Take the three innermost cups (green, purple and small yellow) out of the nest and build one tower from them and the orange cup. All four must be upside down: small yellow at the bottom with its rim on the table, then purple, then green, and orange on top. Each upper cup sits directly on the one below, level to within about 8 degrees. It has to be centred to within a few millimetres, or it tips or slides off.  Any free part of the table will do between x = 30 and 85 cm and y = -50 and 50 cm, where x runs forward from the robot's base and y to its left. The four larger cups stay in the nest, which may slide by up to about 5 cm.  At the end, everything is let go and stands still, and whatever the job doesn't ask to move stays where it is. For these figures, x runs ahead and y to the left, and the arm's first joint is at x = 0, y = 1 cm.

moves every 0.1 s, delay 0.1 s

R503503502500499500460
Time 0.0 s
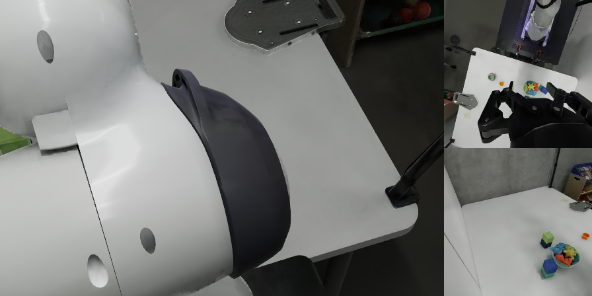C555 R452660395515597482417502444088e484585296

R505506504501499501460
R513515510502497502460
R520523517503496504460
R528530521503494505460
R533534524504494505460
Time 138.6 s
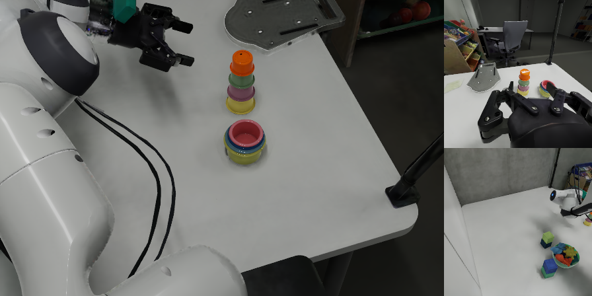C555 R488743484591541506507499400088e439654379

hold
hold
hold
hold
hold
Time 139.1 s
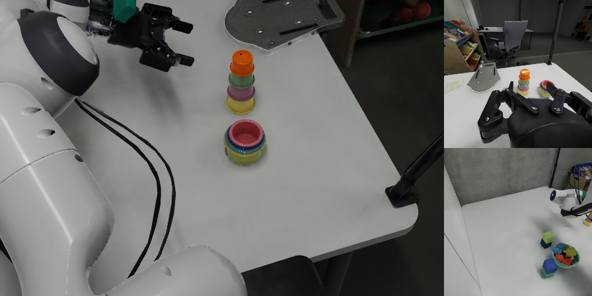C555 R488743484591541506507499400088e439654379

hold
hold
hold
hold
hold
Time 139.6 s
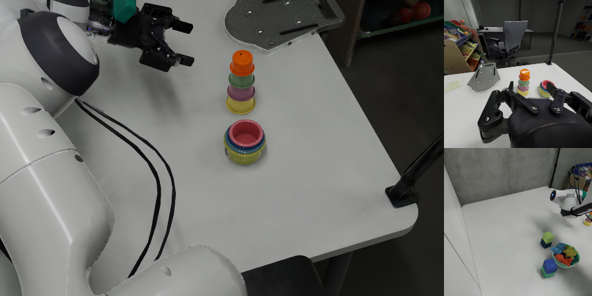C555 R488743484591541506507499400088e439654379

done
